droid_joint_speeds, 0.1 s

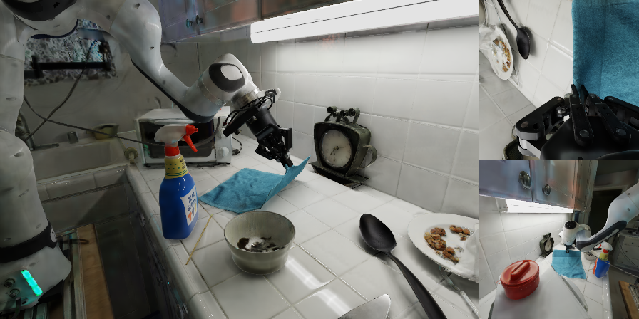R joints 27 17 -32 -117 -42 144 3, 658 -120 114, 28 -54 -80, -39 69 -61, 9. Camera 250 -689 399, 39 85 -36, 90 -43 -5

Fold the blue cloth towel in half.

[0.37, -0.39, 0.23, -0.18, -0.23, -0.67, 0.40, 0.99]
